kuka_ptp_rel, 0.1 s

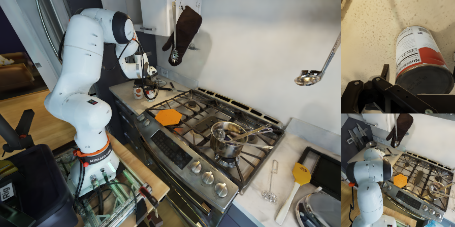R joints 19 29 11 -115 -15 161 11, 582 349 92, 25 15 -96, -51 86 0, 89. Camera -70 -517 630, 59 56 -59, 68 -73 -1

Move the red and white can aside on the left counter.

PTP_REL {A1 -0.06, A2 -0.03, A3 0.03, A4 -0.02, A5 -0.02, A6 -0.01, A7 -0.02}
GRIP(88.6)
